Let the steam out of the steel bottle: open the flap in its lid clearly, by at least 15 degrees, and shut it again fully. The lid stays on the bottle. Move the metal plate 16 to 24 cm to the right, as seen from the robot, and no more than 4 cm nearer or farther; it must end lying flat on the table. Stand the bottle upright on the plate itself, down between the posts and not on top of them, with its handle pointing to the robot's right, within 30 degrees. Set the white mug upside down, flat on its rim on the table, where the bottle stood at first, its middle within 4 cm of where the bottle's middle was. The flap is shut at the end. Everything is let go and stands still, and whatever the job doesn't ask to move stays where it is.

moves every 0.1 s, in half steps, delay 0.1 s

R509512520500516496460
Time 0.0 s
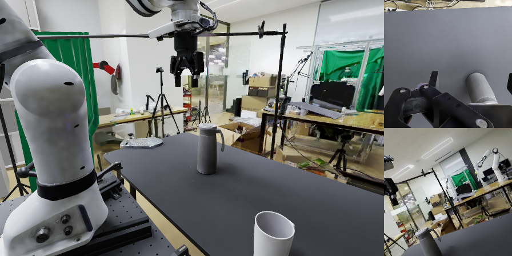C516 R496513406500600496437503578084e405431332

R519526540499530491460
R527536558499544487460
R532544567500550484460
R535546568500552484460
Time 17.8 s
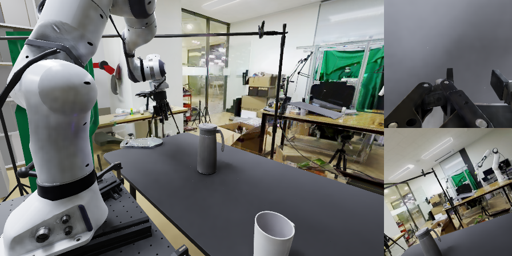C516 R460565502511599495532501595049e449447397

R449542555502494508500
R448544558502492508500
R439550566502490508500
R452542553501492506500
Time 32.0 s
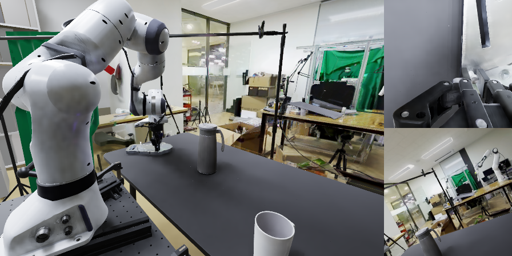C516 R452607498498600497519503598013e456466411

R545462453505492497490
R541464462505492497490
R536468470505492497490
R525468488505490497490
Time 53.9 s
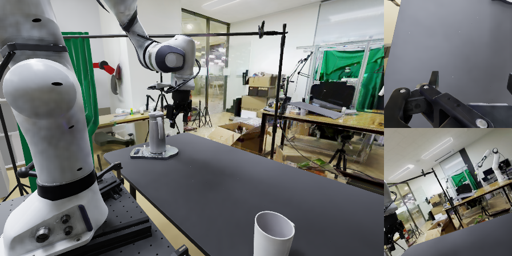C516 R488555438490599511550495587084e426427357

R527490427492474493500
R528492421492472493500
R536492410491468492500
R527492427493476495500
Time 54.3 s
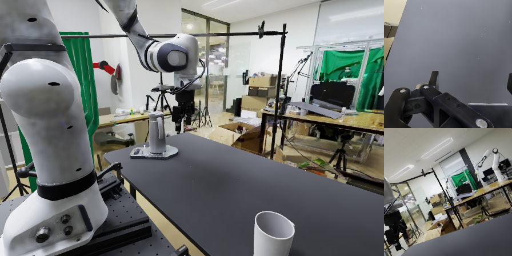C516 R493556430494600506540497591084e425426356

R528492426493474495500
R532492424492472493500
R538494413491468492500
R529492430493476492500
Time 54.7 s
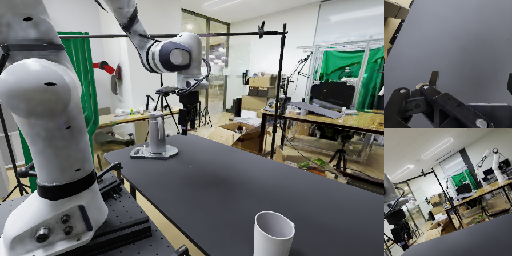C516 R499557417498600501528500596084e423426353

R518490455497436495500
R508490477500394496500
R502490492501364497500
R499490498502348499500
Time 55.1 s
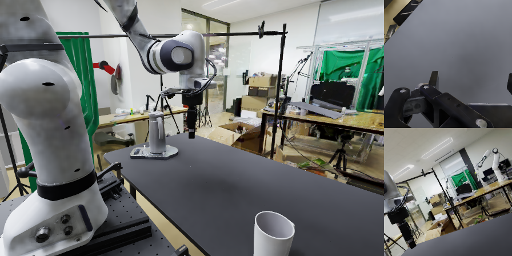C516 R502557412500600499487501599084e423426352

R497490499500342500500
R500492500500340500500
R500492500500338500500
R500492500501338502500
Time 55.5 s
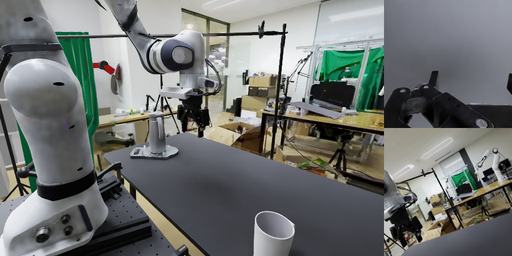C516 R501556412501600499420502560084e424426350

R500494500501338502500
R500494500501336502500
R500494500499336503500
R499494503498334501500
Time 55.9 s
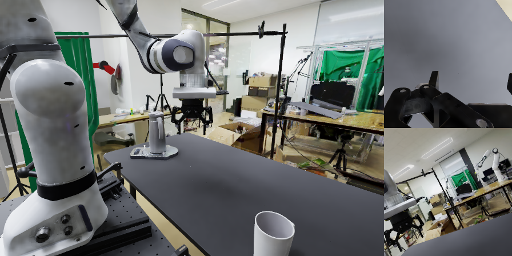C516 R501556413501600500401501484084e425426348

R513510479485380495500
R527524454476428486500
R526526457478464485500
R533534449476480482500
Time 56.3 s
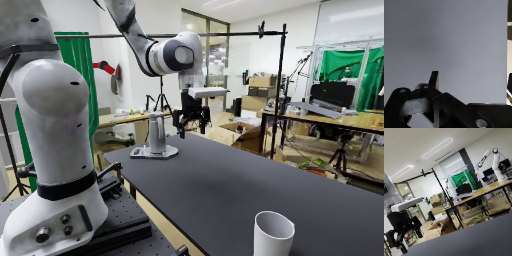C516 R503558408508599492421501439084e427426348

R540538442473490477500
R536532454479494480500
R536536451478498478500
R542538445474498476500
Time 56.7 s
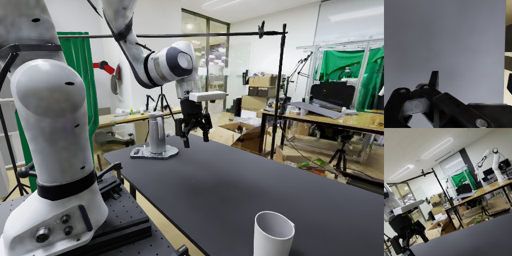C516 R507564399520596480424502435084e429426351

R537530456478498478500
R539536452478500478500
R543540447474500476500
R537532456479500480500
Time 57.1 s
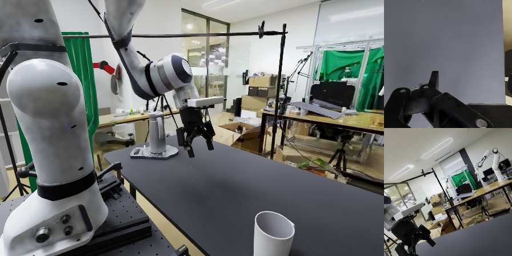C516 R511568392531590469426503433084e433427354

R539538447476500479500
R544538440472500475500
R543528450474502478500
R547532450473502477500
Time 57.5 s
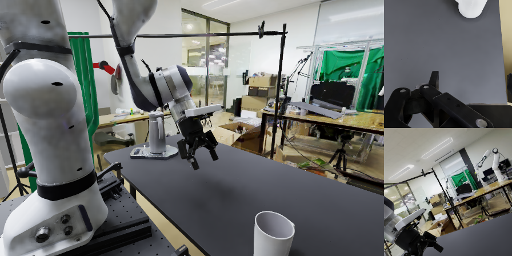C516 R515575382543580458428503431084e440428359

R555534447471502473500
R552528458475502477500
R552534454474502476500
R556538449470500471500
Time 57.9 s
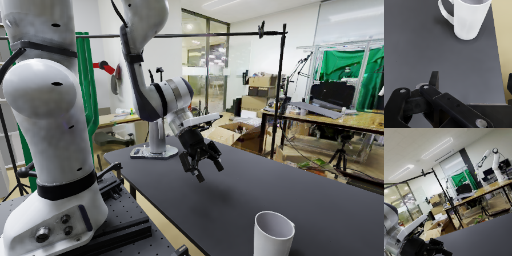C516 R520579373552568449428503430084e449431365

R549530460474500476500
R549538457473500474500
R553540453470500471500
R547532461474500476500
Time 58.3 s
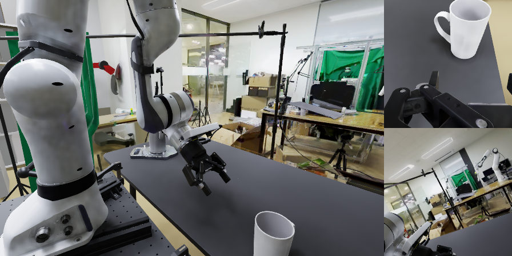C516 R524584366560556442429502429084e458436370

R548538458474500476500
R548536458474500476500
R548532458474500476500
R538526473480500482500
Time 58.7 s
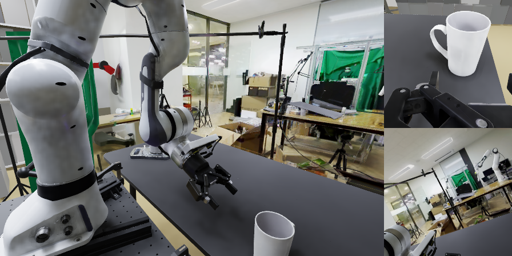C516 R529589357567539436431501428084e468445379

R535524477483500482500
R533518481484500484500
R531514482486500485500
R528512484487500486500
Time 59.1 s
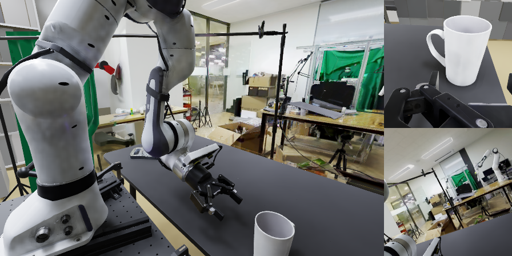C516 R532592354569531435431501428084e474452384

R526510485487500486500
R524508486489502488500
R522508487489502488500
R522508487489500488500
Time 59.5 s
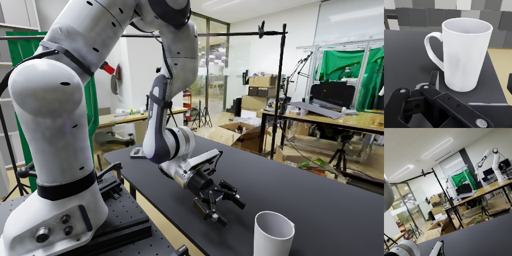C516 R534594351570525434431500427084e477457387

R520506491491500489500
R516504495493500492500
R513502499494502494500
R513498502495502496500
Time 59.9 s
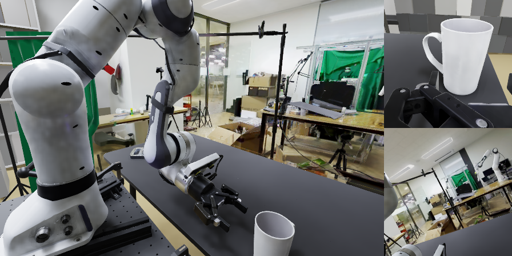C516 R535595349571521433432500427084e479461389

R513494502497502495500
R512494500497502495500
R509496499
hold
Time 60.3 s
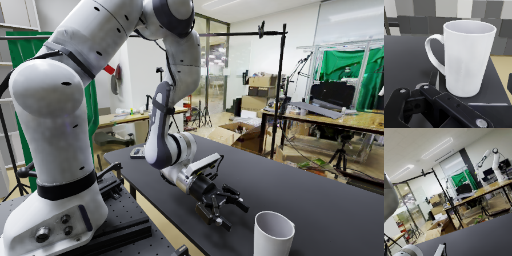C516 R536595350572519433432501427084e479462389

hold
R496500498
R496500498
R496498498
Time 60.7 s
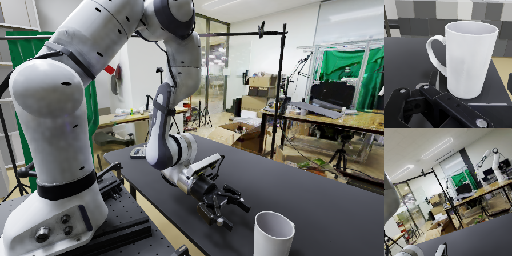C516 R537595350572518433432501427084e480462389

hold
hold
hold
hold
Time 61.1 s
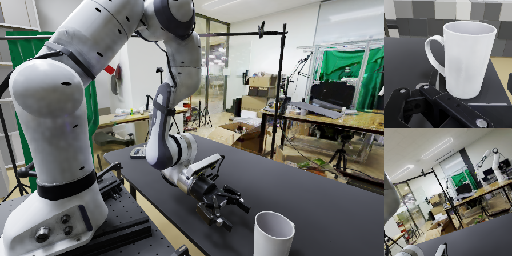C516 R536595349571518432431501427084e480463389

hold
R508502491
R518508480
R526512469
R533518462
R539524459
R539528459
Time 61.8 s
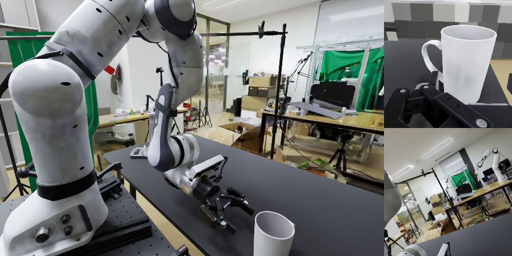C516 R539595346571517432430501428084e481463388

R540532461503498505500
R541534462503498505500
R542534464505498504500
R542532464505498504500
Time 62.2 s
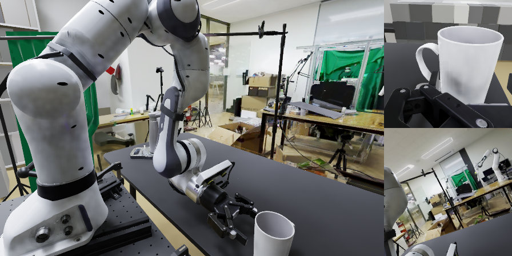C516 R544596340571516431430500428084e484466387

R541530467505496504500
R537528469505496504500
R532528472505496504500
R528526477505498504500
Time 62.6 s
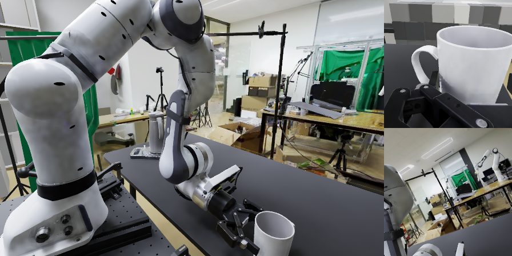C516 R550598335571516431430500428084e487468385

R522524482505498504500
R517522485505498504500
R511520491506496506500
R507520496506496506500
